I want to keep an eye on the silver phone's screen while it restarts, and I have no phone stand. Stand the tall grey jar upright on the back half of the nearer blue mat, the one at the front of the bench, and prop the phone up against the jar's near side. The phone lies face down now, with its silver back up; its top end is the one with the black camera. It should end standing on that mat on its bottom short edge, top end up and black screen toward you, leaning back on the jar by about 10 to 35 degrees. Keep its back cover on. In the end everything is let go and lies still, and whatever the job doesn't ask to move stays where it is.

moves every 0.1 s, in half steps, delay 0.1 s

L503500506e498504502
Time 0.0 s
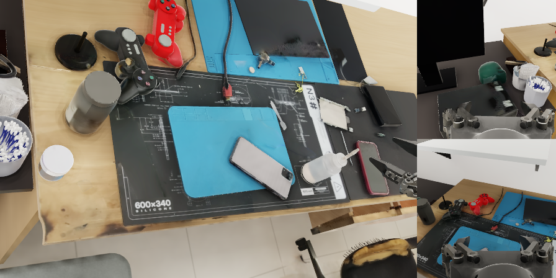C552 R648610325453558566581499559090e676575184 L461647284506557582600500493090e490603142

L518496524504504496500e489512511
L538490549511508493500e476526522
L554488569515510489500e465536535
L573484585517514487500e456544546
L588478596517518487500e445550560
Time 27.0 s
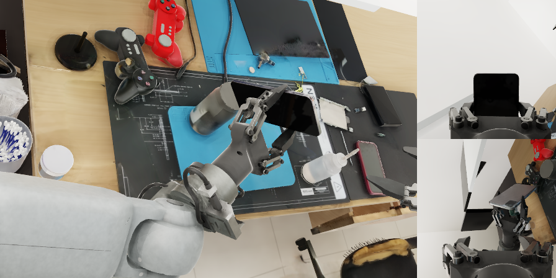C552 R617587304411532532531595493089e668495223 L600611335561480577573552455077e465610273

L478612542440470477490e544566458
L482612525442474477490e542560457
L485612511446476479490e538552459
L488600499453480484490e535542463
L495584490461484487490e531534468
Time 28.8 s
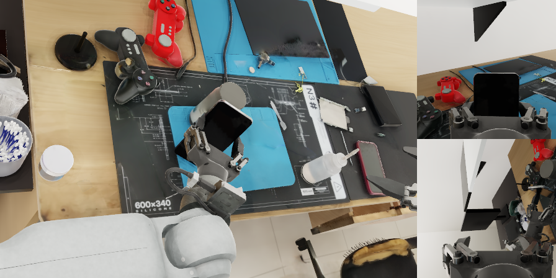C552 R617587304411532532531595493089e668495223 L593651342533530590594501466077e480629259

hold
L505502510500492500490
L510504519500484500490
L512504521500482500490
L503504514500490500490
L499506512498492500490
L499504514500490500490
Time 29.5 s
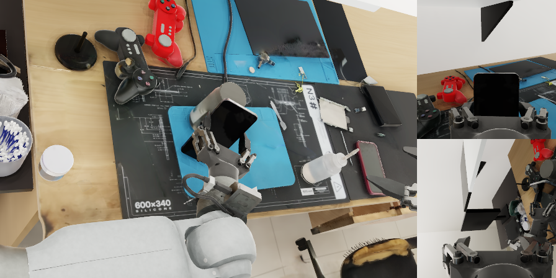C552 R617587304411532532531595493089e668495223 L595651345524529592597500475077e489631259

L503502514500490500490
L501504514500490502490
L501504514500490502490
L503504512500490500490
L499504510500492500490e523510486
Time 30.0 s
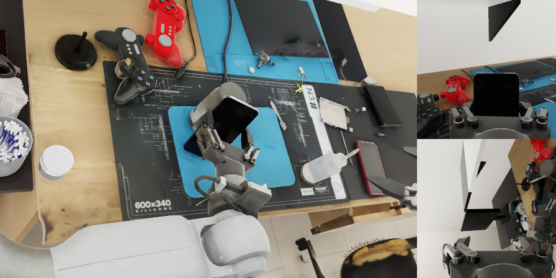C552 R617587304411532532531595493089e668495223 L597651348517529594598500482077e495633259

L497504506e511508487
L496504502
L498500504
L498500504
L498500504
hold
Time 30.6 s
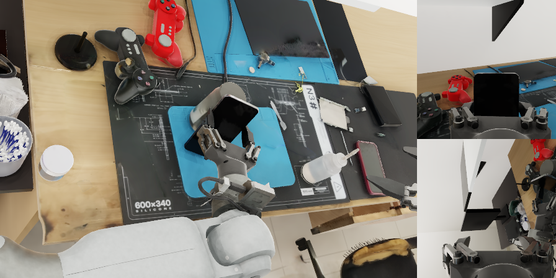C552 R617587304411532532531595493089e668495223 L597652348514529595599500485077e498634257

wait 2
L500504500
L500508500
L500510500
L500510498
L500510496
L500510496
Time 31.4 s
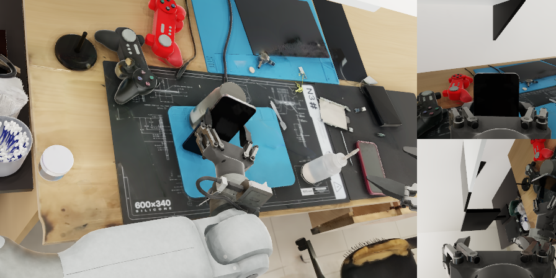C552 R617587304411532532531595493089e668495223 L596653349514529595599500485077e498634257

L500512498
L500514498e501508486
L500514498e501508484
L498520496
L500500500500500500490
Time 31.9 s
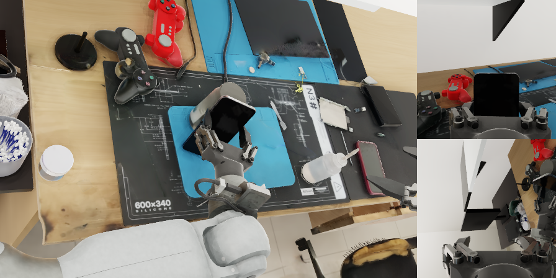C552 R617587304411532532531595493089e668495223 L597654349514528595599500485077e498635256

hold
hold
hold
L500502500500500500514
L500502500500500500513
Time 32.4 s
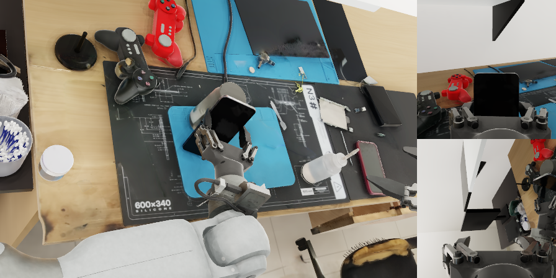C552 R617587304411532532531595493089e668495223 L597654349514528595599500485077e498635256

L500502500500500500511
hold
hold
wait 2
L498458480
L495416461
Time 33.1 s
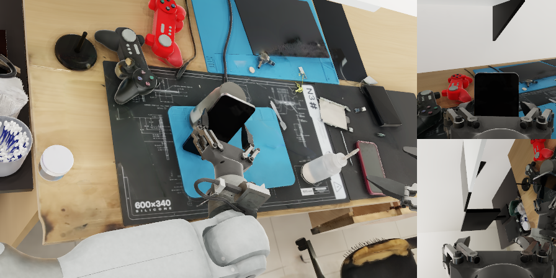C552 R617587304411532532531595493089e668495223 L596653349514528595599501485088e497634256

L481396460500514496500
L463402467500528496500
L434404474504534498500
L430402470504538498500
L453436482502520498500
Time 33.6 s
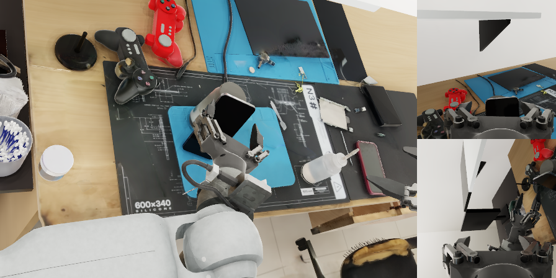C552 R617587304411532532531595493089e668495223 L588633339533530590594500465088e480630256

L484464497504504498500
L502494496e496494506
hold
hold
hold
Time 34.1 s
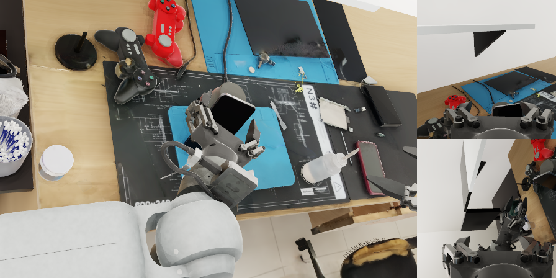C552 R617587304411532532531595493089e668495223 L584627338538528588592500460088e469626257

hold
hold
hold
hold
hold
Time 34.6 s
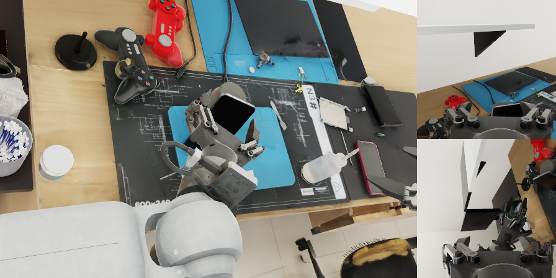C552 R617587304411532532531595493089e668495223 L583627338538528588592500460088e469625257

hold
hold
hold
hold
hold
